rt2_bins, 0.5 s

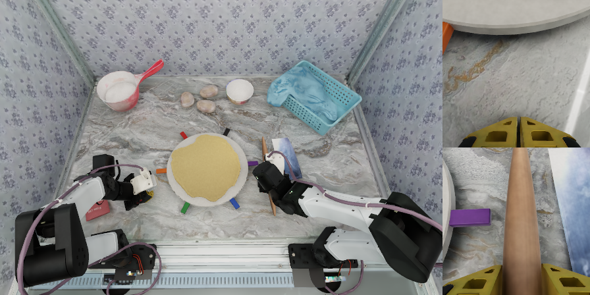R 253 -161 45, 69 2 -72, 5 -100 1, 27. L 199 247 15, 24 -54 -81, -93 -38 -2, 0. Camera -113 -3 857, 50 0 -86, 0 -100 -1

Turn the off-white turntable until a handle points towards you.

0 125 144 159 127 126 177 209 128 128 128 126 129 129 255
